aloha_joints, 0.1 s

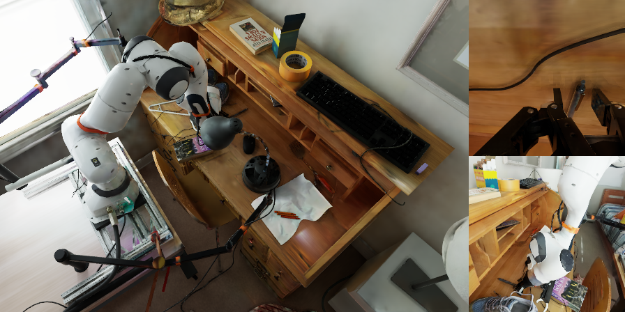R joints 2 45 11 -115 -136 154 137, 594 130 189, 62 -10 -78, 1 99 -12, 38. Camera 85 -674 1446, 28 42 -86, 83 -56 0
[0.028, 0.780, 0.191, -2.012, -2.372, 2.690, 2.388, 0.42]

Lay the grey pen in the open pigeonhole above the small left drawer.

[0.030, 0.796, 0.190, -2.001, -2.370, 2.689, 2.386, 0.42]
